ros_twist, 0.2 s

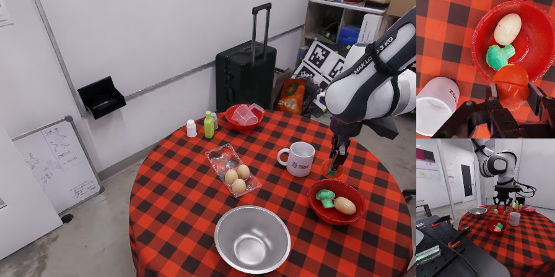R 493 -139 169, -2 5 -100, -48 88 6, 39. Camera 302 505 750, 58 -51 -63, -69 -72 -4

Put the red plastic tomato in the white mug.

twist: {linear: {x: 0.126, y: -0.070, z: 0.029}, angular: {x: -0.08, y: -0.02, z: -0.21}}
gripper: {position: 0.000}
